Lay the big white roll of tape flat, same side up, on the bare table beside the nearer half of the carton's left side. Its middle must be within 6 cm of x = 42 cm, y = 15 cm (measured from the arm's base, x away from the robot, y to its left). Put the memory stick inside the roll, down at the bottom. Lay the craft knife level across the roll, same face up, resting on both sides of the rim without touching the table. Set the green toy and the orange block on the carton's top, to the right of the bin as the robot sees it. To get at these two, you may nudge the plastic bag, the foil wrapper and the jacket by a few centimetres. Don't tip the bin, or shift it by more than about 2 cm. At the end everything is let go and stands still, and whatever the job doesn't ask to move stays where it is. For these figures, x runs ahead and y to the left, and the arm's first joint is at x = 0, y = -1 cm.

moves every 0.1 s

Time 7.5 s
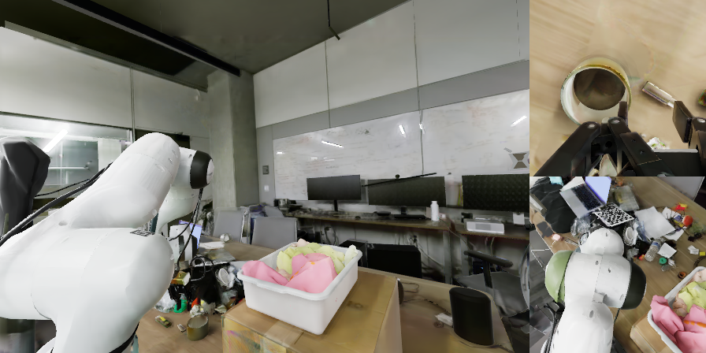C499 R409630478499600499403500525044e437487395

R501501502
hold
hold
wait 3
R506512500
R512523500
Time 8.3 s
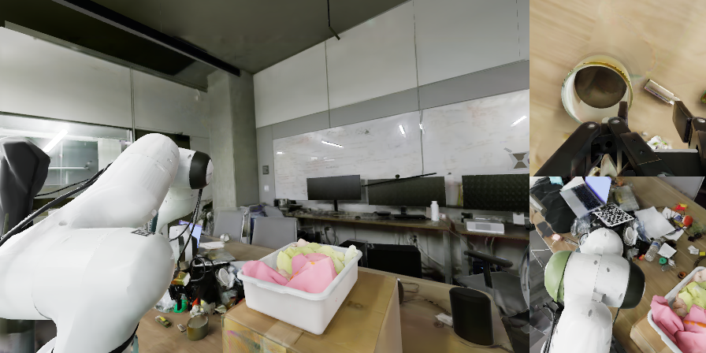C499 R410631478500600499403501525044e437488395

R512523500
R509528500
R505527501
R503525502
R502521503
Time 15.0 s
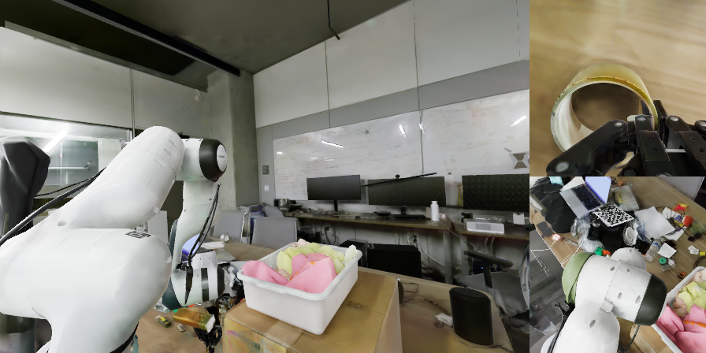C499 R444647442500600499408500540006e448483391

R500504509
R500503506
R501502502
hold
hold
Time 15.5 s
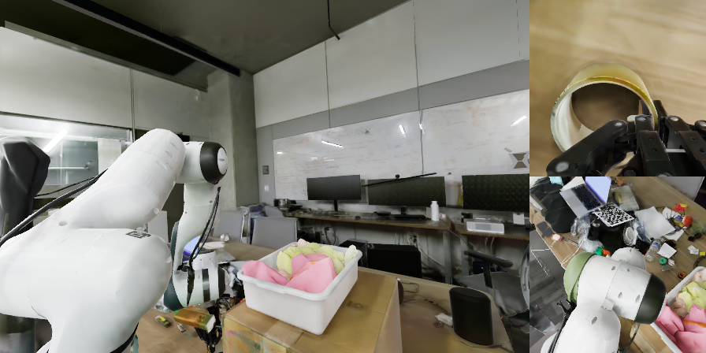C499 R444648444500600500409500541006e448485393

R501499498
R501498498
R501498499
R500498499
R500498499
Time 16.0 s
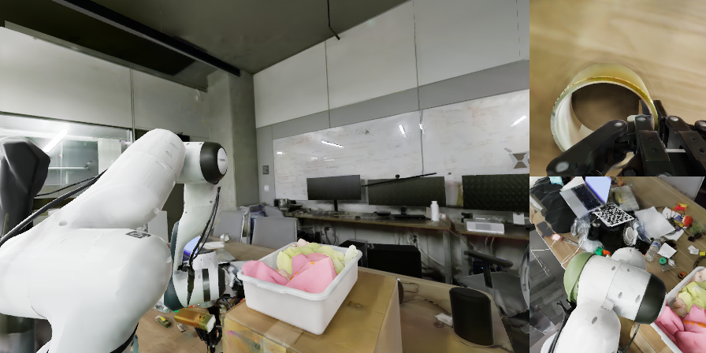C499 R444648444500600499409501541006e448485393

R500498499
R500498499
R500498500
R500498500
R500498500
R500498500
R500498499
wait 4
R499500498500501501530
R499500498500501501530
R499500499500501501528
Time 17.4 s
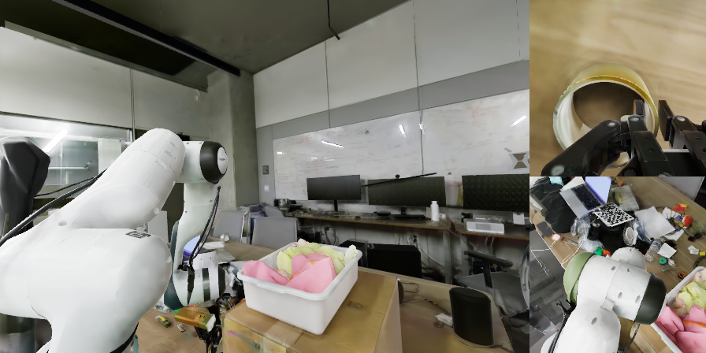C499 R444648444500600499409501541016e448485392

R499500499501500500520
R499500500501500500511
hold
hold
hold
hold
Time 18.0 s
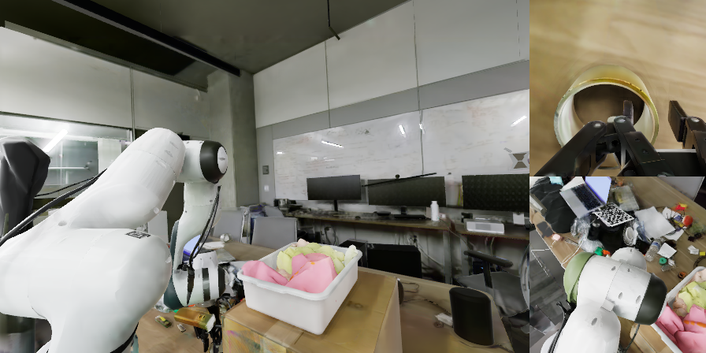C499 R444648443500600499409500541036e448484392

hold
hold
hold
hold
R501490500
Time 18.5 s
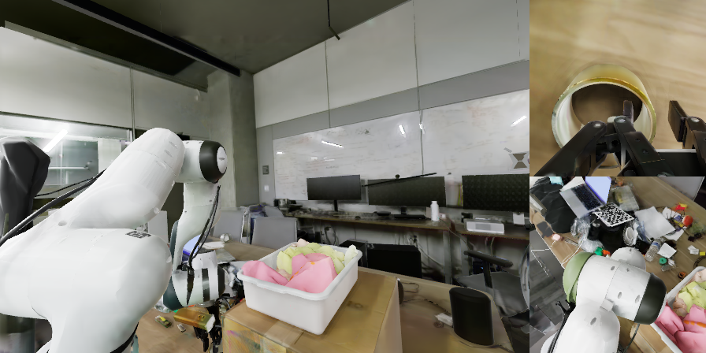C499 R444648444500600500409500541036e447484392

R501478500
R500457501
R498439501
R491439505498495500500
R486447509497489500500
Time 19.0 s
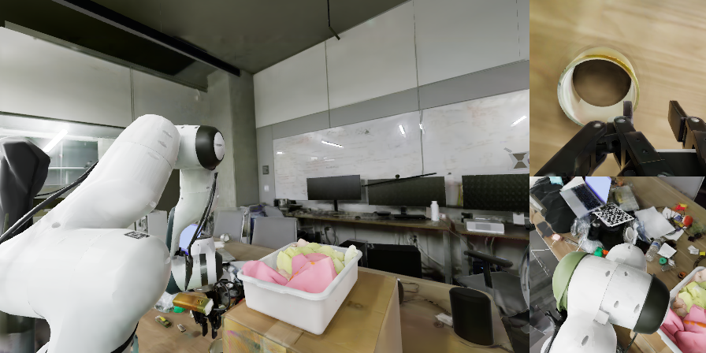C499 R442634447501600502408500539036e447475386

R480466513497481501500
R475485517497477501500
R472500523497474501500
R471508529497473501500
R470513535497472501500
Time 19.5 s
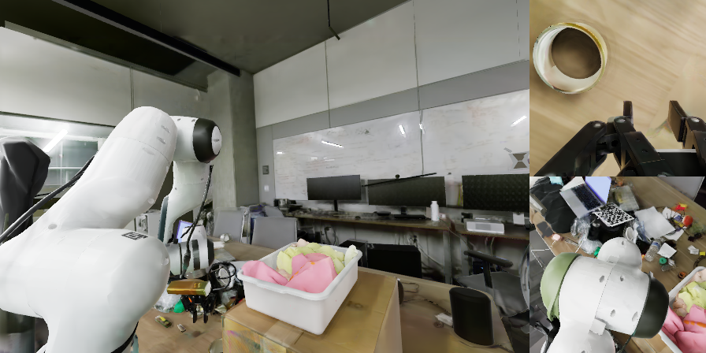C499 R432627453501600502401501513036e446472383

R469516538498471501500
R469518540498471500500
R468519541498471500500
R468519541498471500500
R467519542498471500500
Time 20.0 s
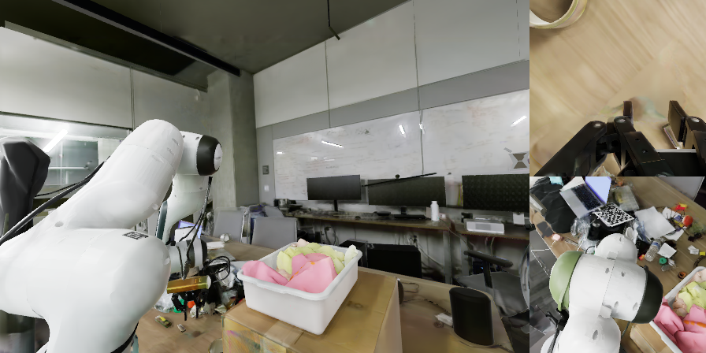C499 R420630464501600502402501478036e445479389

R468518542498471500500
R469518541498472501500
R478515533498480501500
R481515530498482501500
R484514527498484500500
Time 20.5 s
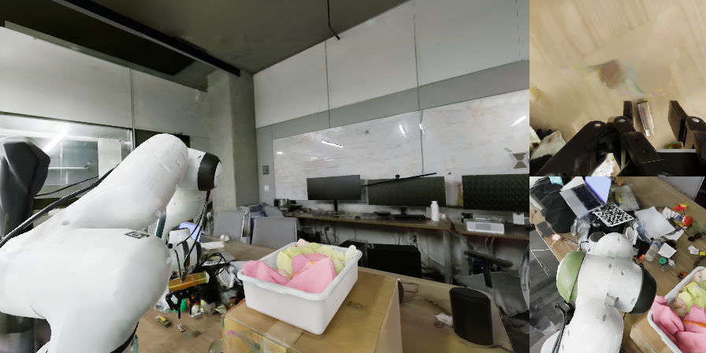C499 R410633475501600501412501452036e443488395

R484512526498484500500
R485511524498486501500
R490509518498490501500
R493509516498492501500
R495508514499492501500
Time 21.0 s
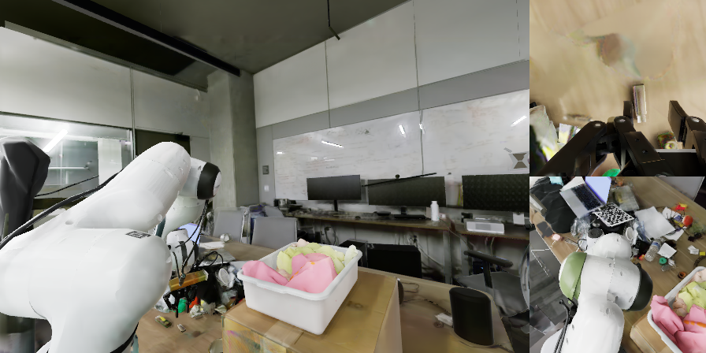C499 R405635479501600501419501441036e442493398

R494507514499492500500
R493507513498493500500
R493507513498493500500
R492507513498493501500
R495507512498494501500
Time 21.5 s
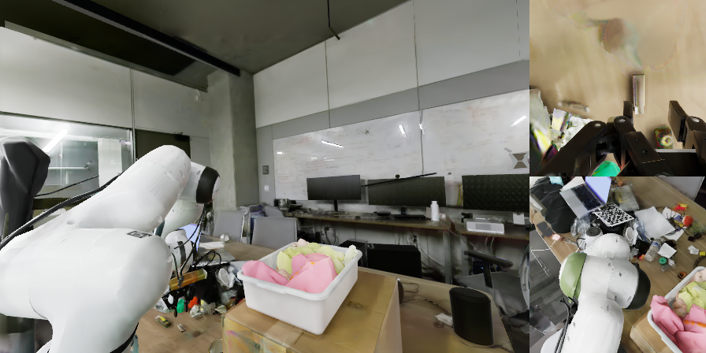C499 R403636482501600501424501435036e441496399

R497506509498496501500
R500506508498497501500
R500505506
R501504506
R501504505
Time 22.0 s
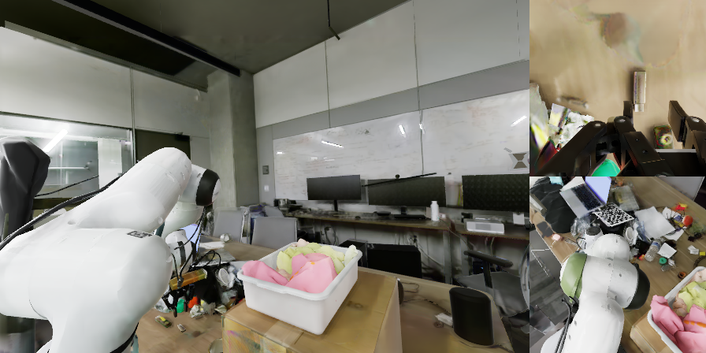C499 R402636483501600501426501433036e441497400

R500504505
R500503503
R500502502
hold
hold
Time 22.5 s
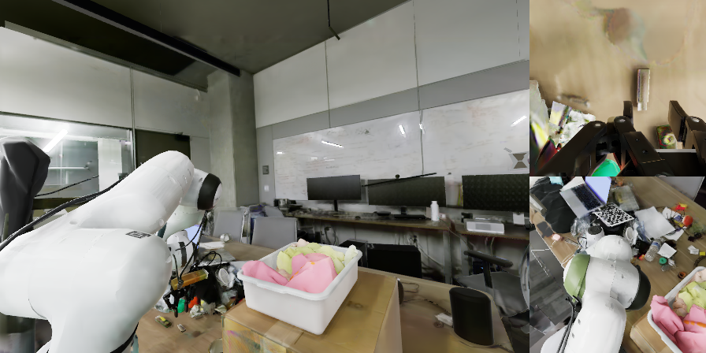C499 R402638485500600500426500432036e442499400

hold
R500499498
R500499498
R500499498
R500499498
R500499498
R500499498
R500499498
R500499498
R500499498
R500499498
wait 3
R501498500
R500510501
R500521501
R500524501
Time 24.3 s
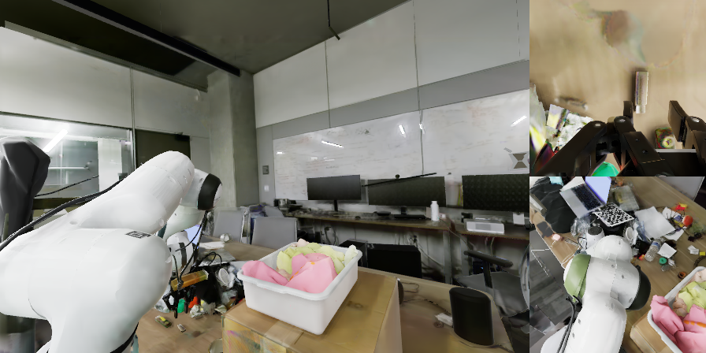C499 R402638484500600499426499432036e442500400

R499529503
R498530507
R497529510
R497525512503501500500
R497522513503501500500
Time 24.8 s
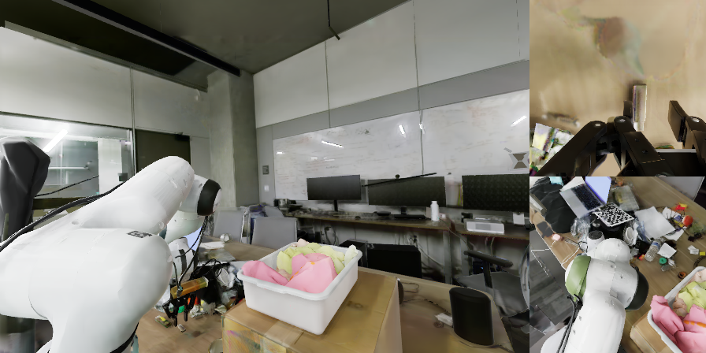C499 R402646482500600497426498432036e441504402

R497520513503500500500
R498520512503501500500
R498517512503501500500
R499518511503501500500
R499517511503500500500
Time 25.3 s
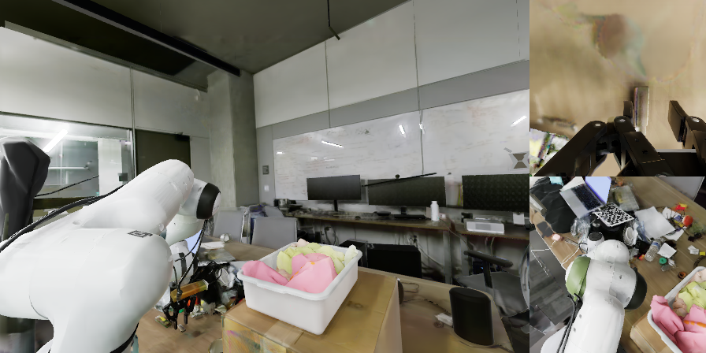C499 R402649482500600497426498432036e440506403

R499517511503500500500
R498516511503500500500
R498514511503500500500
R499513511503500500500
R499511511503500500500
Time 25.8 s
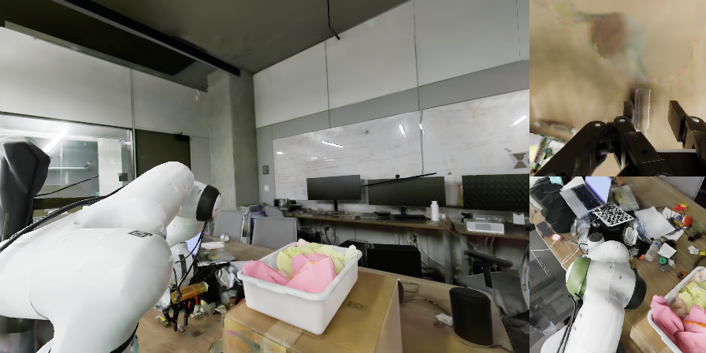C499 R402650482500600497426498432036e440508403

R499511511503500500500
R499510509
R499508506
R500504504
R500501502
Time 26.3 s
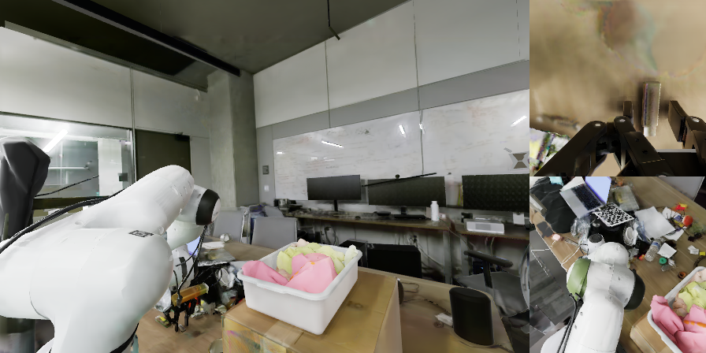C499 R402653485500600500427500432036e439511404

hold
R500501498
R500501498
R500501498
R500501498500500500464
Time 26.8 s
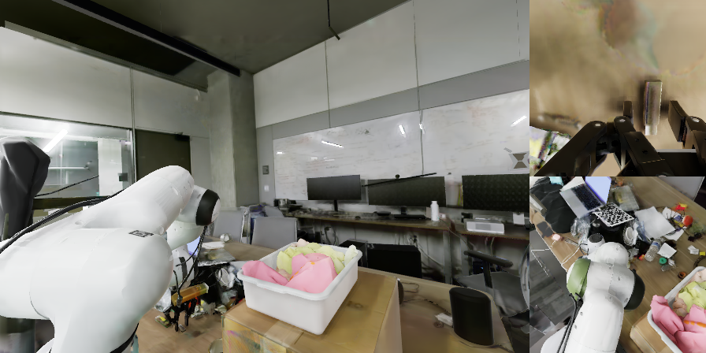C499 R402653485500600500426500432036e439511404

R500502498500500500464
R501502498500500500467
R502503497500500500476
R504503497499500500485
R504503497499500500486
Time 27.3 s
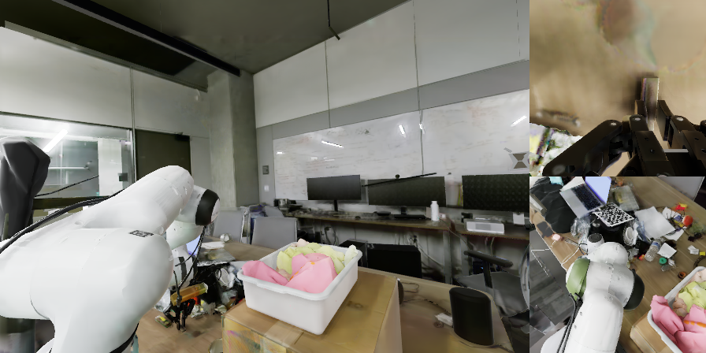C499 R401652486500600500426500432014e439511404

R504503497499500500486
R504503497499500500486
R504503497
R504503497
R504503497
R504503497
R504496497499503500490
R504490497499506500490
R504476497499511500490
R503462496499515500490
R506448493499520500490
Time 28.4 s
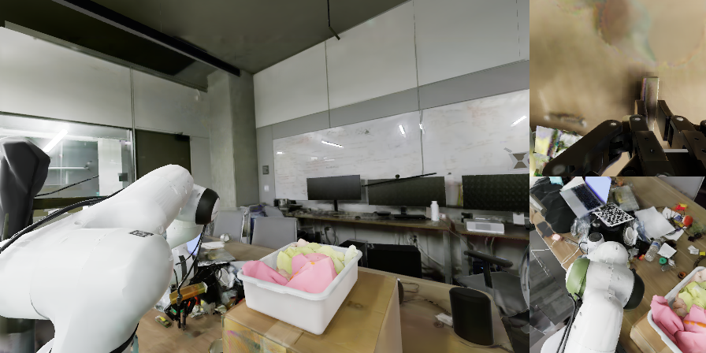C499 R401650487500600501419501441014e439509403

R508438487499523500490
R515439477498525500490
R522444468497526500490
R531456459496527500490
R537466453497527501490
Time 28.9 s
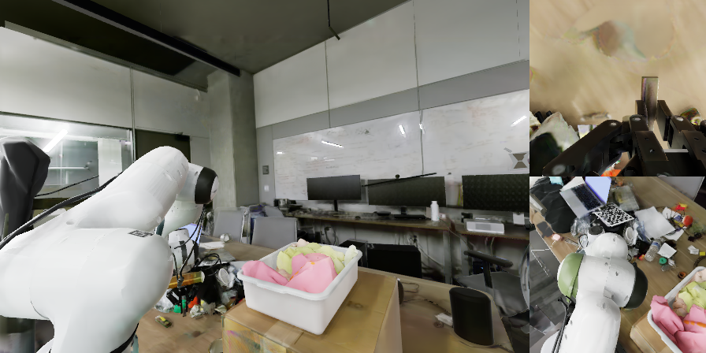C499 R407635485501600502405501468014e440495399

R530475459497520501490
R530482457498518501490
R530485456498519501490
R527486459498517501490
R530486457498518502490
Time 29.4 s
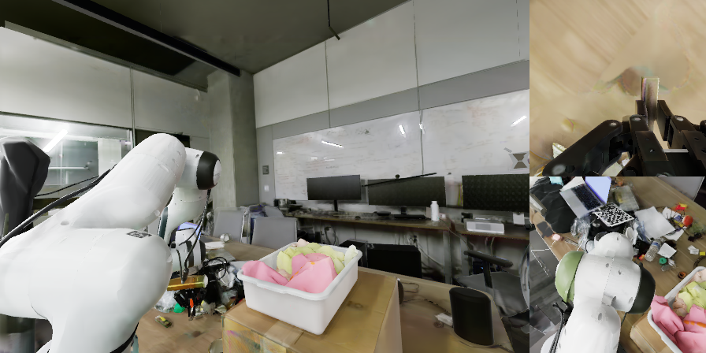C499 R417634476501600501401502489014e442487395

R532485456499519502490
R529485459499518502490
R531485457499519501490
R532485456498520501490
R527485460498518501490
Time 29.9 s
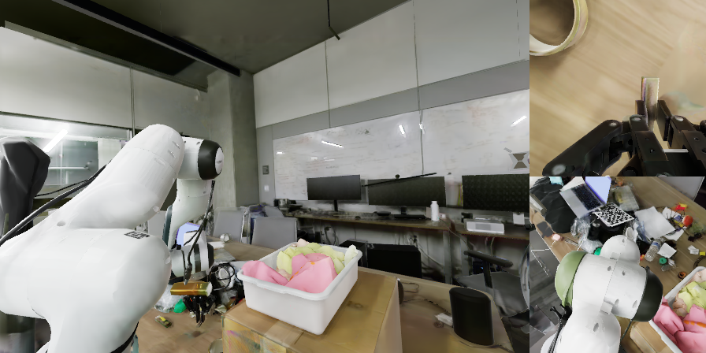C499 R430634464501600501401501514014e446481391

R529485458499518501490
R530486457499519501490
R527487460499518501490
R528489459499515501490
R526491461499513502490
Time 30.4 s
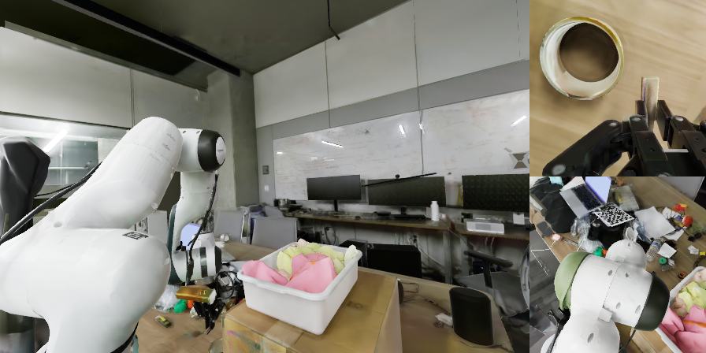C499 R441634455501600501405501532014e448477387

R524492463499511502490
R520492468499509502490
R516492472499506501490
R512492475499503501490
R509491478
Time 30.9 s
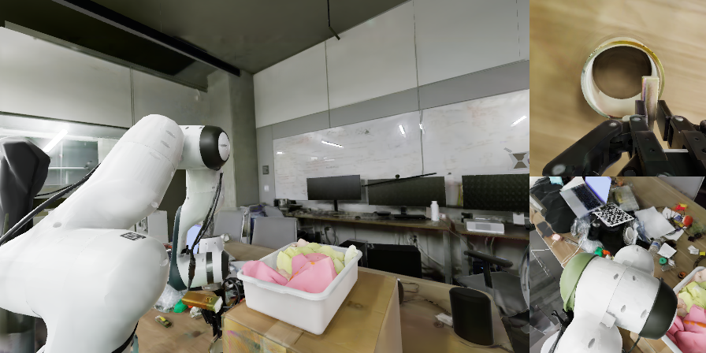C499 R450636446501600500409501541014e451476385

R507491480
R506491482
R506491483
R506491483
R507491483
